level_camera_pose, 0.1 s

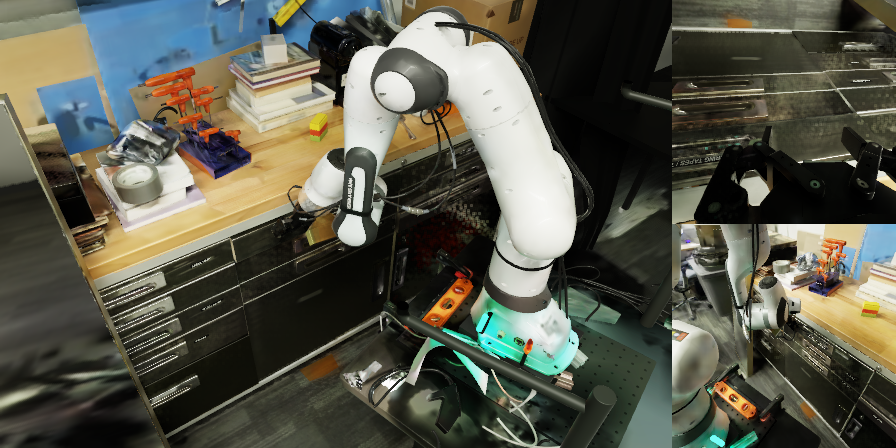R -121 905 987, -39 88 25, -79 -18 -58, 83. Camera 1162, 0 66 75, 100 0 0
R470726497461588525421482442083

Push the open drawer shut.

R473724495461588526420481442083
